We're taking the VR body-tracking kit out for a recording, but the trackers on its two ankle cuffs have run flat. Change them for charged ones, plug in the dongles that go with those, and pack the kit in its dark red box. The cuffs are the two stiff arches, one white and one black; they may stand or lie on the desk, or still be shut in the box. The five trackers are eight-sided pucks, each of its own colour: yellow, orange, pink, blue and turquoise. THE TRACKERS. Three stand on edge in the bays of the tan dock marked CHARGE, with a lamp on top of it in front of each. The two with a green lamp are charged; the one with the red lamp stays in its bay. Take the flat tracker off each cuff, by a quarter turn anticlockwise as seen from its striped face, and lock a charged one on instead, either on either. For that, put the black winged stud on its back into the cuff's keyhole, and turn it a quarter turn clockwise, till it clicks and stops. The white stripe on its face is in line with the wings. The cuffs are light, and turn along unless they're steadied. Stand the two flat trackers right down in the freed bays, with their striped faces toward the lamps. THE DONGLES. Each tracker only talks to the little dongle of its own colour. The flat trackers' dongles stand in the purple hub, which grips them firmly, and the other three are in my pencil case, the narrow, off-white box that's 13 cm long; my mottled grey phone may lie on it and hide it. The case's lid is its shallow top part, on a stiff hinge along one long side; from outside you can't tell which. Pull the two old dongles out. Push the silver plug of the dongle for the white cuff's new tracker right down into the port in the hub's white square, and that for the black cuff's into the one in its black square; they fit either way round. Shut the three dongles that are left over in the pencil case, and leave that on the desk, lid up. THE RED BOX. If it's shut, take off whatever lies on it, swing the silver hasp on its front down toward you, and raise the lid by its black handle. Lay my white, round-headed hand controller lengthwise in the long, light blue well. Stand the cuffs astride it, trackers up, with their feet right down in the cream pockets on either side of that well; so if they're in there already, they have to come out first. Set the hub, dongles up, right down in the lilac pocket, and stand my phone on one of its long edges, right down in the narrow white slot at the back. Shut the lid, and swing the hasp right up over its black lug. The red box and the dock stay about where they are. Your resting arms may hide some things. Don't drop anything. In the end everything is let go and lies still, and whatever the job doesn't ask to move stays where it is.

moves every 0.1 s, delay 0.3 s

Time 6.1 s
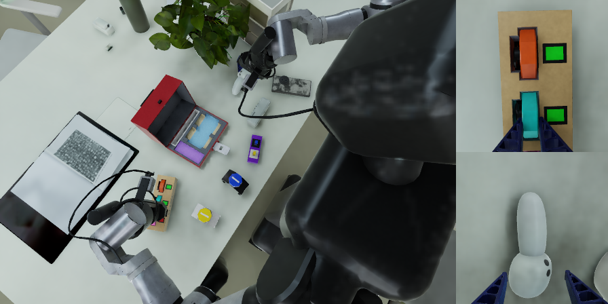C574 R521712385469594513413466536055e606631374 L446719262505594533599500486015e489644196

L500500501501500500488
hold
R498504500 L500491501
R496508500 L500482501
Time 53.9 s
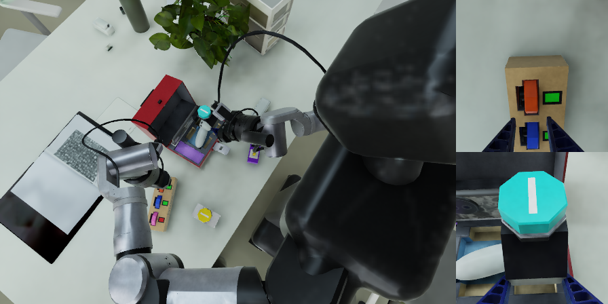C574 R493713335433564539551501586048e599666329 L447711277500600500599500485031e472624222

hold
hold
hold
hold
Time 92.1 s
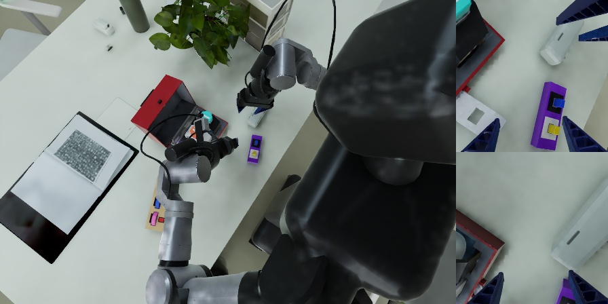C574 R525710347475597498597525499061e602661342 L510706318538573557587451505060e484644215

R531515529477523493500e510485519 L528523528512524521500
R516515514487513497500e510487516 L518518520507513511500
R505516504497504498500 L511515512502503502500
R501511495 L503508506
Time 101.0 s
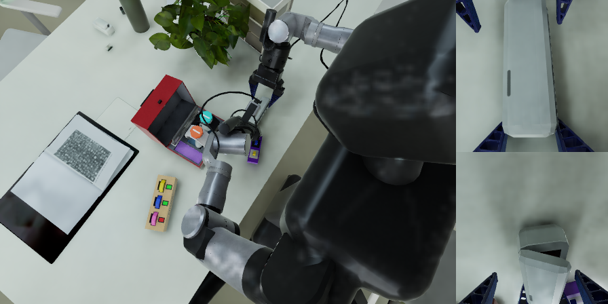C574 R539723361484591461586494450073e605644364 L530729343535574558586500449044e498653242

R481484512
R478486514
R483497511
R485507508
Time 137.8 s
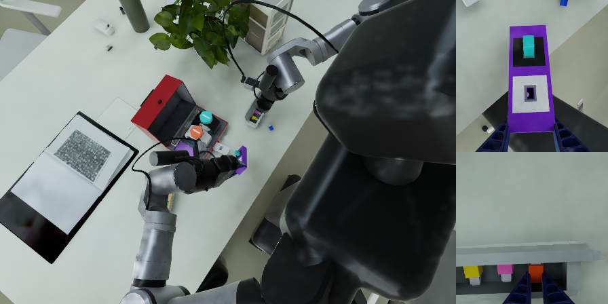C574 R541728358485598509550500587012e604631374 L518695289560574531558434547040e476629206

hold
hold
hold
R501493500 L496501500502494502490
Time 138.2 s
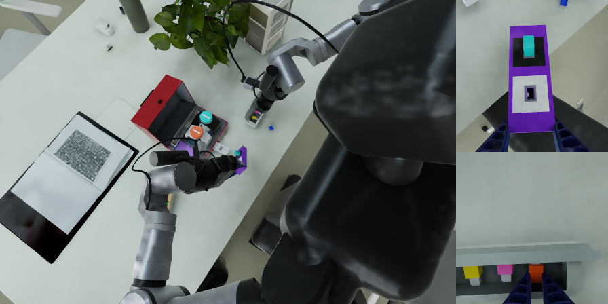C574 R541728359485598509550500587012e604631374 L518695289560574531558434547040e476629205

R501485500 L492502500505488504490
R496476498499502500490 L486503498509479507490
R491470494498504500490 L482503498511472509490
R483458485496510498490 L484503495512470509490
R477448477494516497490 L486502496513470509490
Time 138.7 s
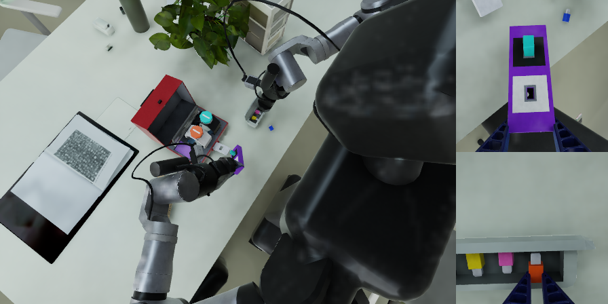C574 R542724358486599508551500586012e604630375 L514696289550575542554434552040e478627198

R469444471492517498490 L487502495512470508490
R470445469491518497490 L482501496513468509490e575544456
R466450465491521496490 L481501496514466510490e596552462
R464455462490524495490 L478503492512466509490e608548475
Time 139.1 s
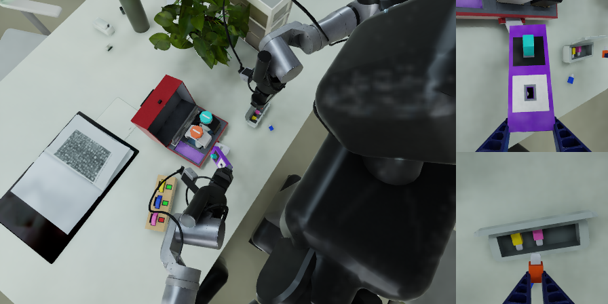C574 R536707349492600502566504575012e596627376 L505698288515571568540432562040e490626179

R462462458489526495490 L483503492509474506490e588532488
R460466457488527495490e457489491 L493504493504485502490
R460473453487528494490e461487490 L496501499502495501490
R459478453487529493490
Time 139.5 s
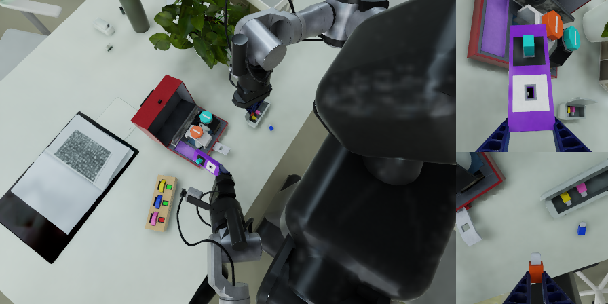C574 R522686330499599486590506542012e576626373 L498699287472557577522425563040e521643169

R460487449486530493490
R458493449486531493490
R461509451486529493490
R462523453487528494490e488522476
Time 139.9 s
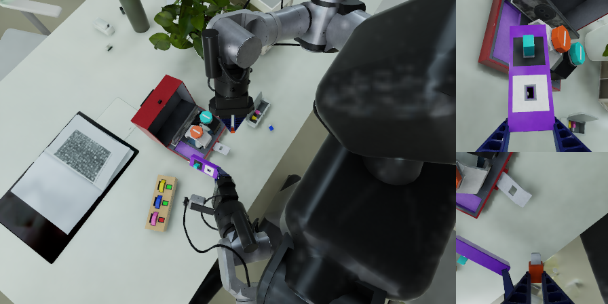C574 R508678312500595469600501504012e563626367 L497700286468556577520425563040e530646169

R473533461489522494490
R479534468491517495490
R489531480495510497490
R498527489498503499490
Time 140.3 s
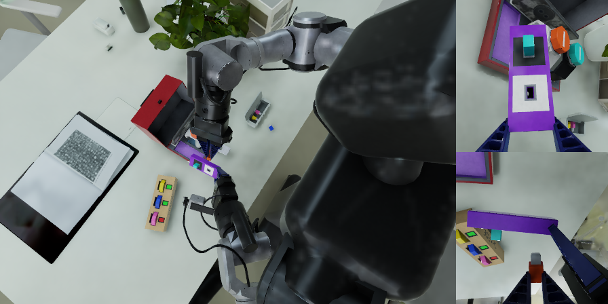C574 R491684289491587451591487460012e556634357 L496699287468555577520425563040e530646169

R500515496
R501505498
hold
hold
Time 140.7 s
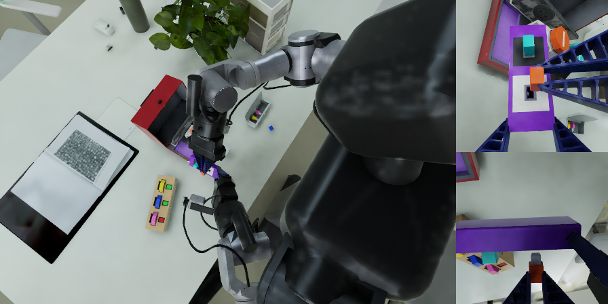C574 R488695283489585448587483453012e556640352 L496699287468555577520425563040e530646169

hold
R501502501
R502504502
R503504504
R503503505
R502503504
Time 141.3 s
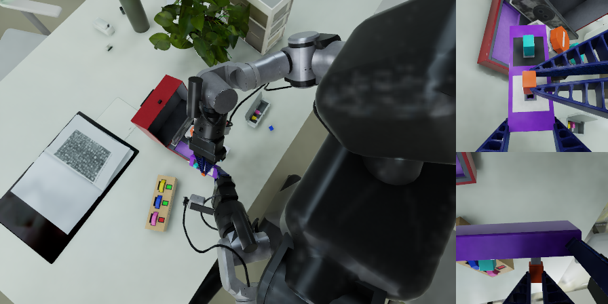C574 R488695283489585448587483453012e557641352 L496699287468555577520425562040e530646169

R502503504
R502503504
R502503504
R502503503
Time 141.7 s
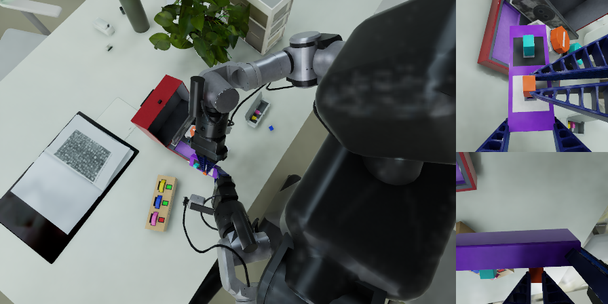C574 R489697284489585448587483453012e558641352 L496699286468555577520425563040e530646169

R502503504
R501502503
hold
hold
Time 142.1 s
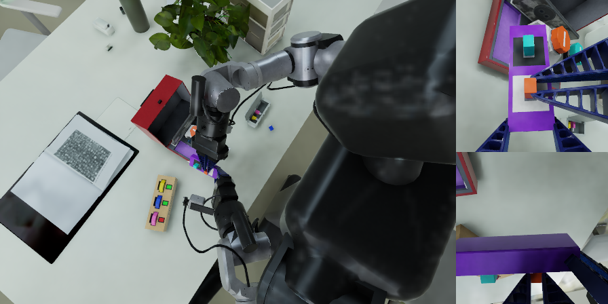C574 R490697285489585448587483453012e559641353 L496699286468555577520425563040e530646169

hold
hold
R500501501500500500514
R500500501500500500506
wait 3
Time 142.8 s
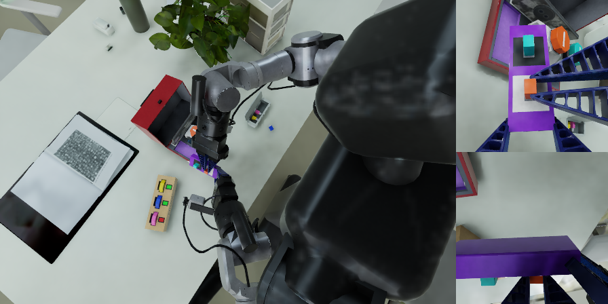C574 R490698286489585448587483453017e559642353 L497699287468555577520424562040e530646169

hold
R502490506
R504480512
R514484531 L496505504494500505490
R527492545 L492509509488501510490
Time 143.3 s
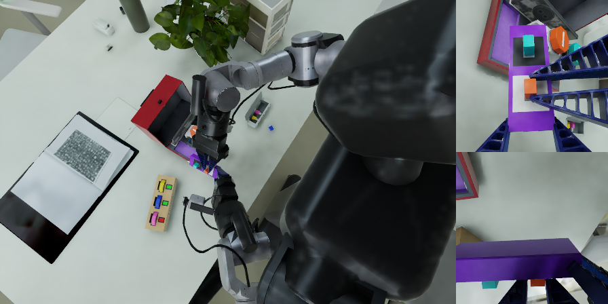C574 R490697286489585448587482453018e560641354 L496699287468555577520424562040e530646169

R535500554 L487514519480504517490
R536499554 L481521524473505524490
R534500551 L481522528471505525490e497540574
R531500547e537496513 L483524527470505524490e498530576
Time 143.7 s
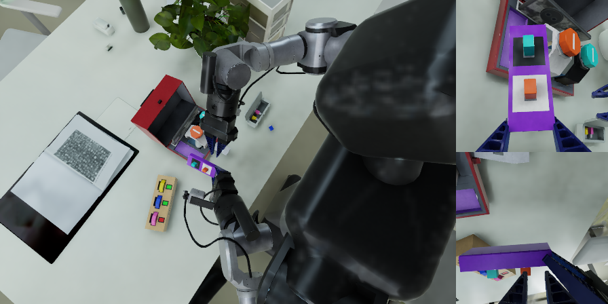C574 R500692303489585448587483454018e571638363 L492704289460564566532442575040e529654180

R522500533e525499506 L483525524477504519490
R513500521 L483526520483503514490
R506500509 L485523511490501507490
R502501503 L489516507497500502490
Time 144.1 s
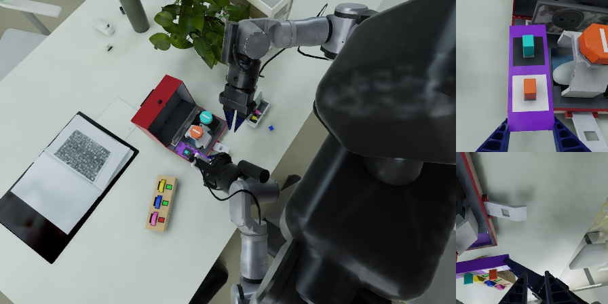C574 R512692322489585448587483453018e585636370 L483713300441568542550489586040e526666204

L494509502e490498504
L499503500e491498501
hold
hold
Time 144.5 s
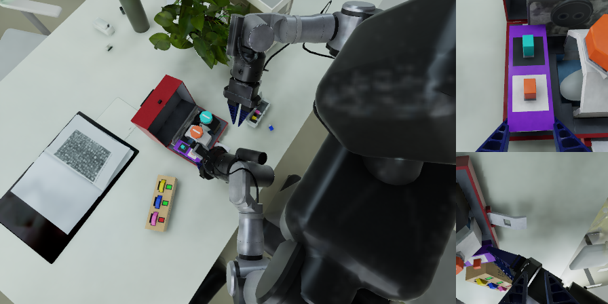C574 R514692325489585448587483453018e588635371 L479720304437568537550500586040e524668214

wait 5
L500502501
L499505502
L499507502
L500507502e492498501
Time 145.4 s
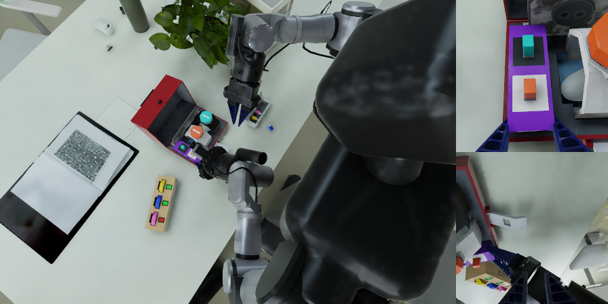C574 R514692325489585448587483453018e588635371 L478720303436568537550500586040e522667214

L500506501e491498501
L499505500
L500503500
L501503499
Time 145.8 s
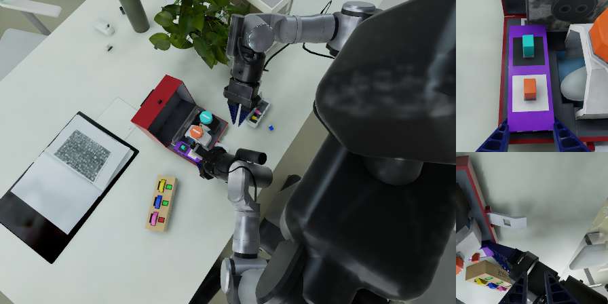C574 R514692325489585448587483453018e588635371 L478723304437568537550500586040e521667214

L500503499
L500503500
L501503499
L500500500
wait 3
L500500500500500500514
